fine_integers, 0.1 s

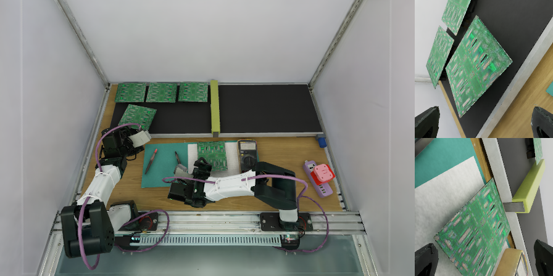R 198 41 97, 87 -1 -50, 47 -31 83, 76. L 333 319 137, 85 -7 -53, -50 -46 -74, 70. Camera -164 7 950, 51 0 -86, 0 -100 0
19832,4110,9663,18622,13470,10752,7583,33271,31937,13742,-20356,12892,-11915,7030

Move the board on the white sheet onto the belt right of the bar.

19066,2648,12232,16152,13951,11582,8479,35170,32554,15635,-16999,14688,-12239,7730
